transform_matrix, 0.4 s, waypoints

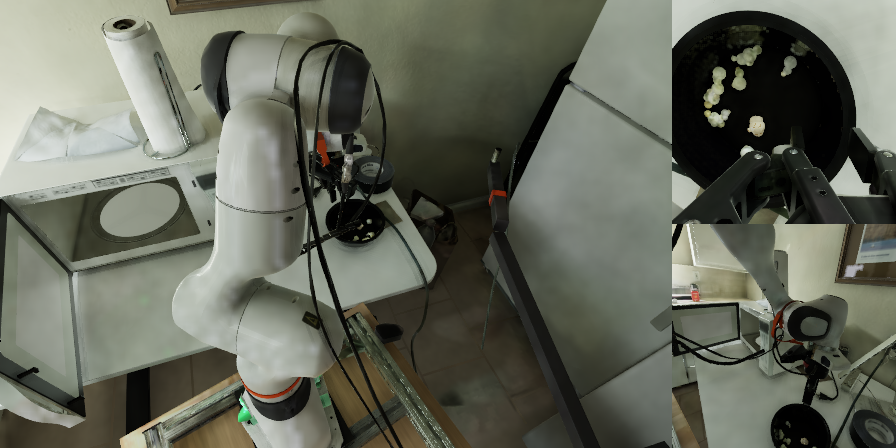R 400 -376 95, -16 0 -99, 93 34 -15, 38. Camera -275 27 862, 58 -34 -74, -51 -86 0
matrix: -0.332 0.930 -0.159 0.400 0.942 0.336 -0.002 -0.376 0.052 -0.150 -0.987 0.095; gripper: 0.038

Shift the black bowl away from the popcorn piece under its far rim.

matrix: -0.359 0.908 -0.217 0.422 0.933 0.351 -0.077 -0.366 0.007 -0.230 -0.973 0.080
